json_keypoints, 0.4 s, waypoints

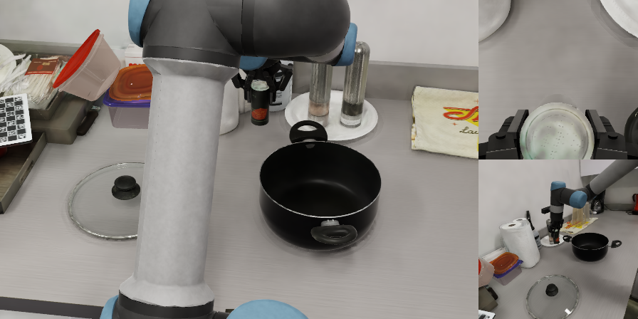R 729 86 178, 23 0 -97, 0 -100 0, 38. Camera -498 -22 940, 79 10 -60, 12 -99 0
{"arm": {"points": [701.4, 86.0, 294.8, 729.5, 115.0, 178.1, 729.5, 57.4, 178.1]}}

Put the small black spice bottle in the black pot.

{"arm": {"points": [577.6, -6.1, 322.3, 606.5, 4.0, 205.8, 606.5, -16.0, 205.8]}}
